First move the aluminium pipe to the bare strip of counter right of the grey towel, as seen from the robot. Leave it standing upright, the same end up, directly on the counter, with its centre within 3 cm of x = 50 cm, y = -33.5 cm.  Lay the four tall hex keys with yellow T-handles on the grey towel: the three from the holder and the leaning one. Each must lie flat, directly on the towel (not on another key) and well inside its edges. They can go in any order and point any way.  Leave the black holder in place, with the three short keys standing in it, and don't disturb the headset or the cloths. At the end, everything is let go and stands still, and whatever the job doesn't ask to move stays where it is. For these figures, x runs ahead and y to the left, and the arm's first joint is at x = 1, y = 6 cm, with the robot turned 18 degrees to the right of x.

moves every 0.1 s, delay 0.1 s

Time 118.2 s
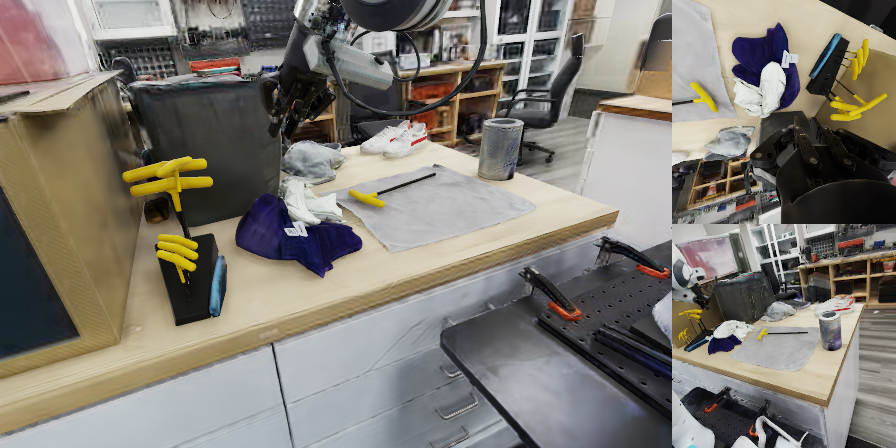C527 R472534397450584520427472438026e594428343

R471493447520471508500
R472496447522472509500
R470507458519477508500
R474513475514485506500
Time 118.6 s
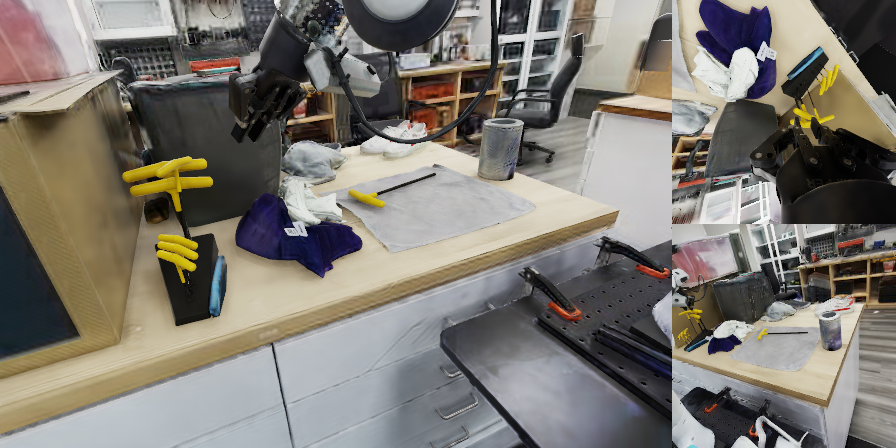C527 R462531379438576518453482414026e592429340

R464524483513487505500
R457535497511491504500
R449543508508495503500
R449544517505498502500
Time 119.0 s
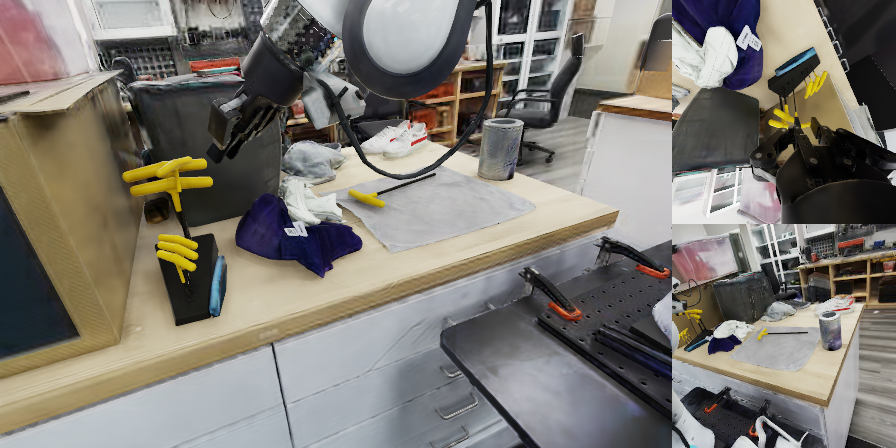C527 R455536369432571517466490406026e585431338

R451541521504500502500
R455537521503500502500
R458533521503501502500
R461531520503501502500
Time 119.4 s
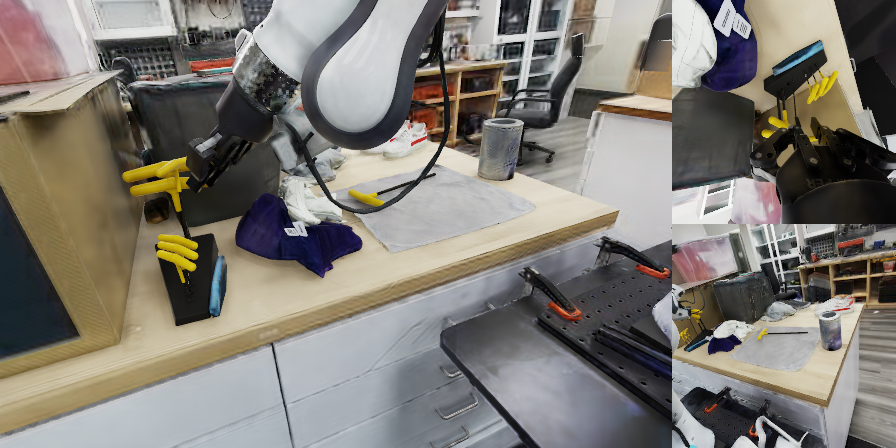C527 R445546372432571517468492406026e571439341

R463530518503500502500
R468525516503500502500
R474521515503500502500
R480515512502500502500
